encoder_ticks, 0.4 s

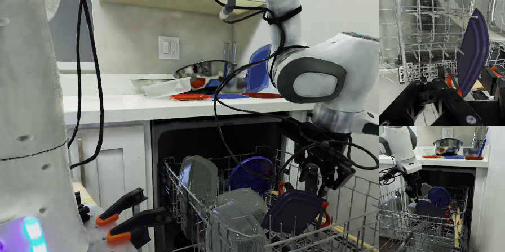R joints -18 35 9 -123 36 162 -32, 569 -78 -166, 17 23 -96, 19 95 26, 52. Camera 2 -328 93, 59 78 -20, 80 -60 0
1841,2441,2151,643,2462,3894,1684,52

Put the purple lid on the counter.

1896,2419,2154,607,2480,3973,1737,52
